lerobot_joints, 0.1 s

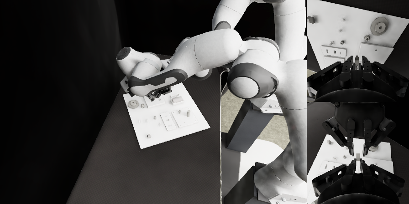R joints -27 29 45 -135 8 186 -88, 587 -34 114, 41 40 -82, 69 -72 0, 11. L joints -18 40 2 -85 -20 113 -96, 618 -7 116, -26 -23 -94, 69 -72 -1, 28. Camera 407 676 890, 18 -63 -75, -96 -27 0
{"right_j1.pos": -26.8, "right_j2.pos": 28.8, "right_j3.pos": 44.9, "right_j4.pos": -135.0, "right_j5.pos": 8.4, "right_j6.pos": 186.1, "right_j7.pos": -88.4, "right_grip.pos": 13, "left_j1.pos": -18.4, "left_j2.pos": 39.7, "left_j3.pos": 1.8, "left_j4.pos": -85.5, "left_j5.pos": -20.0, "left_j6.pos": 113.0, "left_j7.pos": -96.3, "left_grip.pos": 33}

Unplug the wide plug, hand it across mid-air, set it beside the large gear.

{"right_j1.pos": -28.5, "right_j2.pos": 28.6, "right_j3.pos": 46.0, "right_j4.pos": -136.0, "right_j5.pos": 8.2, "right_j6.pos": 186.4, "right_j7.pos": -88.7, "right_grip.pos": 0, "left_j1.pos": -16.8, "left_j2.pos": 40.5, "left_j3.pos": 1.9, "left_j4.pos": -83.2, "left_j5.pos": -19.9, "left_j6.pos": 111.5, "left_j7.pos": -95.0, "left_grip.pos": 38}
